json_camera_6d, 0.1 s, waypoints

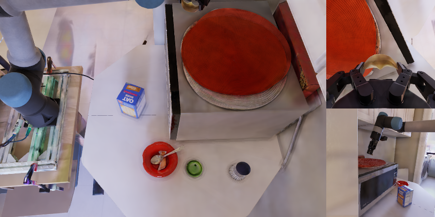R 99 -374 741, 16 16 97, -86 -46 21, 72. Camera 925, 1 -44 -90
{"arm": {"position": [0.099, -0.374, 0.741], "rotation": [-0.480, 0.875, -0.062, -0.863, -0.458, 0.215], "gripper": 0.072}}

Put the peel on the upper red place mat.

{"arm": {"position": [0.192, -0.312, 0.808], "rotation": [-0.478, 0.876, -0.062, -0.864, -0.456, 0.215], "gripper": 0.031}}
